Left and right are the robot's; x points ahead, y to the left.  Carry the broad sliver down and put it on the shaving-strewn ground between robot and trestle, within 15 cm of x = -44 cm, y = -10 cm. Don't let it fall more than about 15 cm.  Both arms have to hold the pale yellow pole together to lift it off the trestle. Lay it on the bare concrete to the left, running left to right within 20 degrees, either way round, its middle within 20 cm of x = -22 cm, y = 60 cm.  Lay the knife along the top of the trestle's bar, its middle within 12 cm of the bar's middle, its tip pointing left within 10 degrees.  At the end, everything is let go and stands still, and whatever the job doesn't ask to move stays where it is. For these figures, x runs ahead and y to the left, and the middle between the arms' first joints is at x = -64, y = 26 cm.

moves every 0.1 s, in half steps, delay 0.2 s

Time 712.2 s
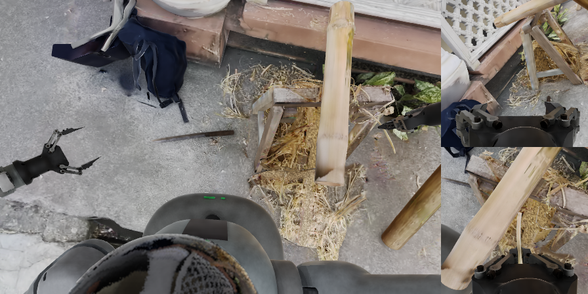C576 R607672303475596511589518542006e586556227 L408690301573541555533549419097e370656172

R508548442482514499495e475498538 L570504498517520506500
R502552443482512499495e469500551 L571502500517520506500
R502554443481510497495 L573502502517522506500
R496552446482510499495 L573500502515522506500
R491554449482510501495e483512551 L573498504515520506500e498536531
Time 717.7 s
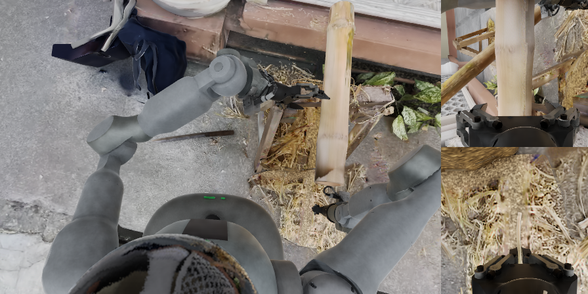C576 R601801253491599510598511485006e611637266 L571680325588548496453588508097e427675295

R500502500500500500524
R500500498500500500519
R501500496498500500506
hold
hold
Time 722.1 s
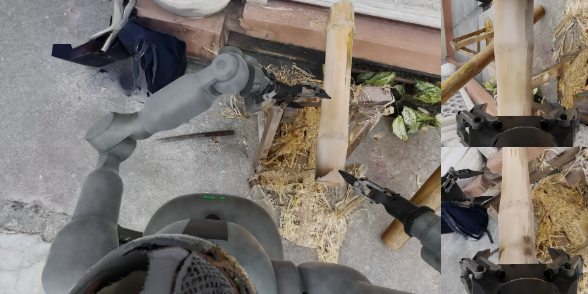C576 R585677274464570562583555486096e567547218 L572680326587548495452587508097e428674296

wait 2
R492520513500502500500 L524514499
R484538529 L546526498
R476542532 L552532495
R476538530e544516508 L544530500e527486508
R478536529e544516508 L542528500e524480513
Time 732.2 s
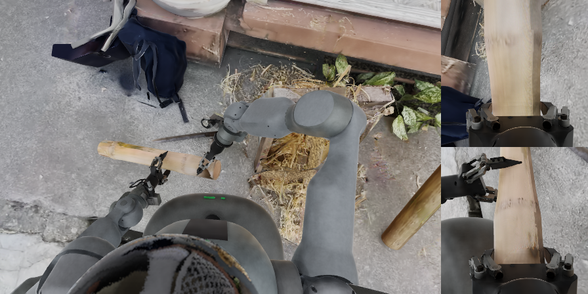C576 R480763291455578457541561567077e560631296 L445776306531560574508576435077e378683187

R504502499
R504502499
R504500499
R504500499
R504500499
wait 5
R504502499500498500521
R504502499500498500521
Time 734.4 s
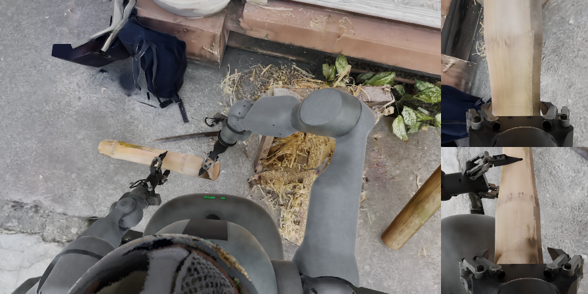C576 R485757291455577456541562567096e564625294 L446777306530561573507575434077e378684188

R546452498502502500500 L507534495488502514490
R550448497504504501500 L507542495486502516490
R551444501506506503500 L508546497486502516490
R551444503513510504500e549424461 L503550495484502518490
R549444505519514507500e552420450 L501554494483502521490
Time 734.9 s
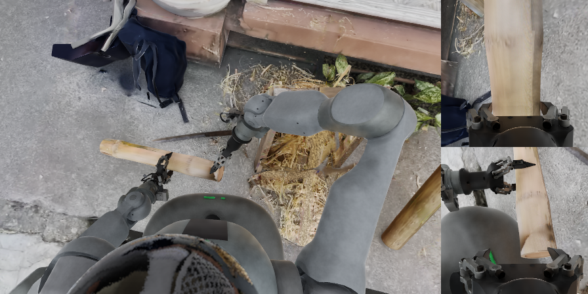C576 R496744290453578459541561568096e575611289 L449785306524571566496568427077e381690194

R548452499515512506500 L499548496484502518490
R546454498515514506500 L500550498482500519490e537538521
R547448508523518509500 L498558498481500523490e550546523
R535460501515514508500 L498542498488498516490
R534460497513514508500 L494538497490498514490
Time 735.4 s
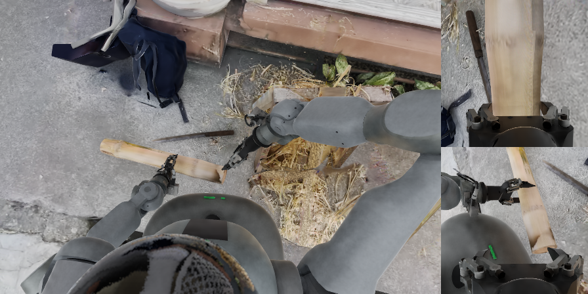C576 R507731294444580481546550573096e590597276 L451797306512584553483555418077e387698201

R540450509521516509500 L491542495486498516490
R531460506517514508500 L494532497489498512490e539524505
R532462500515514508500 L494526497491498509490e541522490
R539452505519516509500e552480412 L491524495491498507490
R531460506515514508500e542486425 L492520497493498507490
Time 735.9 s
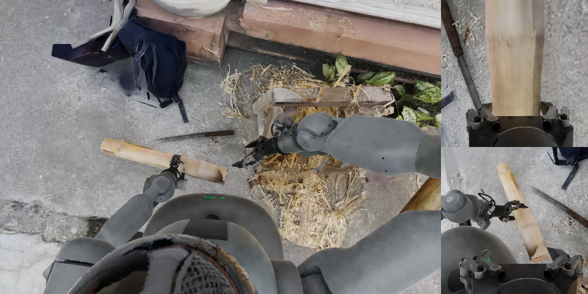C576 R515721295438578499551542575096e605591258 L451804306504588546478546414076e395704205

R528472500511512507500 L491518495495498507490
R529470502511512507500 L493514495497498505490e528512486
R527472502509514507500 L493512495e532512481
R520478501507512507500 L493510495496498503490
R512486500505506503500 L493510495
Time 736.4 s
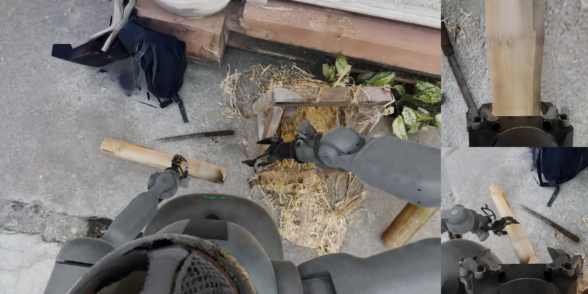C576 R522712297434574515557536574096e614589242 L451806306501590544477543413076e400707205

R512490500505506503500 L493508495
R512490502505506503500 L495508495e520506487
R510490501503506504500 L495508495499498504490e524508485
R508490501 L493508495
R508492501502504502500 L495506495
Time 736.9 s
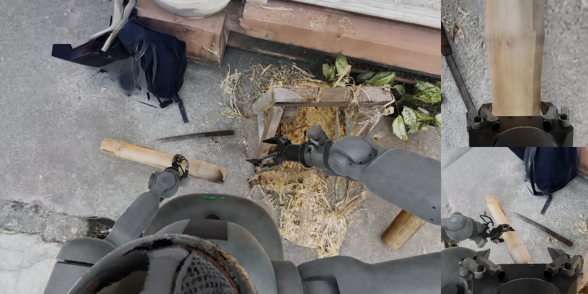C576 R526709298433571522560535572096e618590233 L450807306500590543476541412076e403708204

R508492501 L495506497
R508492499502504502500 L495506497
R506494499 L495506497e519506491
R502498498 L498504498498498502514e519506491
L497502496498498502514
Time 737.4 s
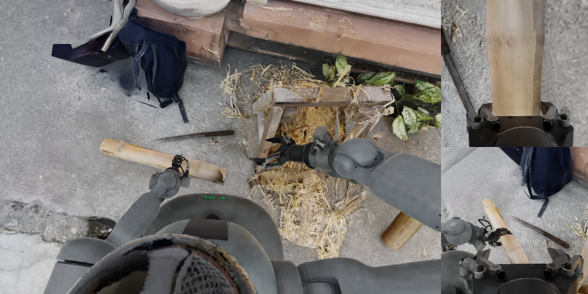C576 R528707298433569525562534571096e619590229 L450808306499590543477541412076e404708203

L498502498498500500512
L497504494
L497506494
L499506494
L499504494
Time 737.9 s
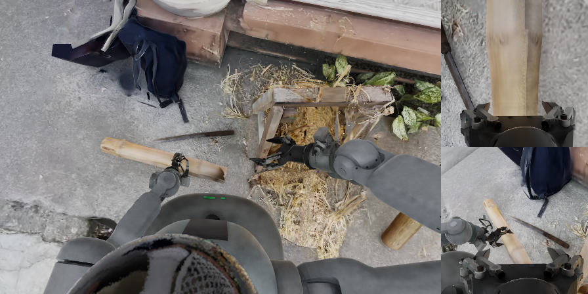C576 R528707298432569525562534571096e619590228 L450808307498591542477541412089e406709203

L499502496
hold
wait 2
R512490502503508504500 L500472488500500500507
R525480505505512505500 L501446476500500500507
R525482503503512506500 L505440479502500500505
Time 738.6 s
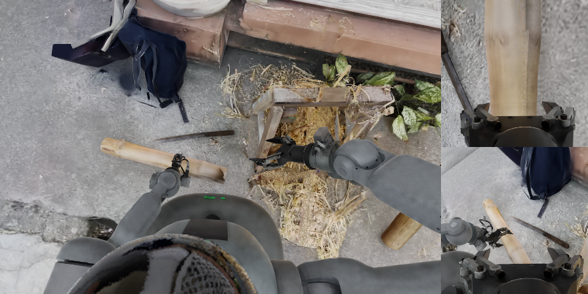C576 R529706298432569526562534570096e620590227 L450808305498591541477540411089e406709202

R529480502501516508500 L508436485501500496500e495488466
R535474501503520510500 L510430482501500494500e497486462
R538474501503520510500 L510426482501500492500
R550474497500524512500 L515444508498500482500
R562470497498528512500 L519462534496500472500
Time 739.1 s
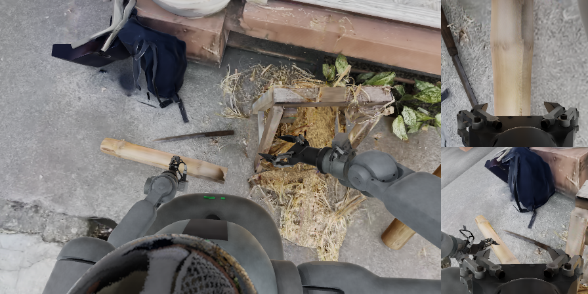C576 R537699300433562540570536562096e620588213 L451792298501592540478539411095e403705195

R550482495497522508500 L507478537499498480500
R551486489495520505500 L507488535498498482500
R559478486493522507500 L515498536495500477500
R561478487495522505500 L508498541497500478500
R562482481495522505500 L505502538497498478500
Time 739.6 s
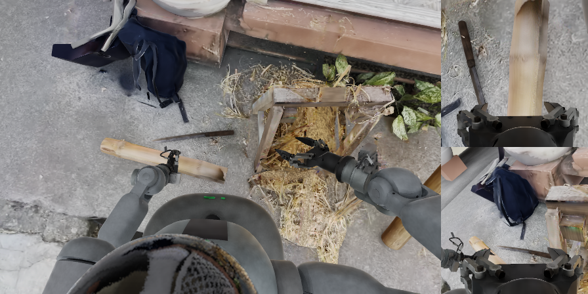C576 R549692300436557552577543547096e616581204 L455787304519591536486539409095e401705197

R565482475493522505500 L509502539495498477500
R565486477490520503500 L508502539495498478500
R565486475490518501500 L510508541495500478460
R569486470490518499500 L512514541495500477460
R567486471490516499500 L508516539495498478461
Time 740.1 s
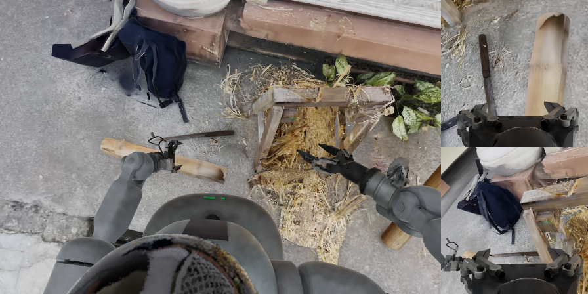C576 R563687295444557559582550530096e606571196 L459786314538586533494538408090e402708204

R567486471490516501500 L510522541493498479480
R569486470490518501500 L514526544492498475492
R565488471490518499500 L510526543495498477500
R564486469490516499500 L508530541493498479500
R568484468490518501500 L514532544493498477500
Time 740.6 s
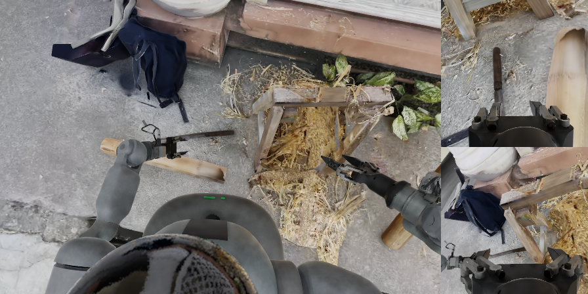C576 R579683288451562562584553513096e597563192 L463790324556577529502534406046e406711216

R567484472490518499500 L512530545493498479500
R561486473490514499500 L507532535493498481500
R553486476492512499500 L506526531496498482500
R548488479494512501500 L505524523494498487500
R536490483496510501500 L507518519494498489500
